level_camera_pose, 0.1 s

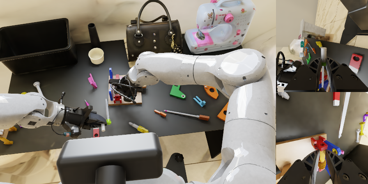R -89 794 477, -50 86 12, -86 -50 -1, 14. L -132 760 312, 82 57 5, -54 81 -24, 14. Camera 856, 0 86 51, 100 0 0
R478699369450586512414450499014 L467690328582557505446581476014

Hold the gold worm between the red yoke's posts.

R478699369450586512414450499000 L475693327586551499450585484000
